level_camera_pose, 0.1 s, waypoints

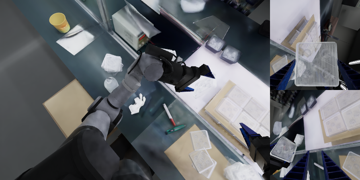R 424 488 -15, 16 61 78, 43 67 -61, 32. L 301 500 172, 91 42 -7, 42 -87 28, 101. Camera 751, 0 96 28, 100 0 0
R606622246516561578543567439032 L575625293591542493542413528101

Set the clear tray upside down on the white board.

R599618256504554584519582446033 L575625293591542493542414527090
